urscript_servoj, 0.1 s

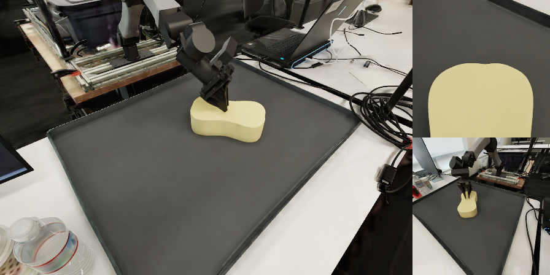R joints -5 134 109 -23 -30 -29, 582 14 83, 62 45 -64, 59 -81 0, 22. Camera 925 -359 465, -52 46 -72, 66 75 0
servoj([-0.0911, 2.3387, 1.9089, -0.4032, -0.5287, -0.5120])
rq_move(180)

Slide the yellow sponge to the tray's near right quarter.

servoj([-0.0762, 2.3979, 1.9384, -0.4353, -0.5009, -0.5168])
rq_move(214)
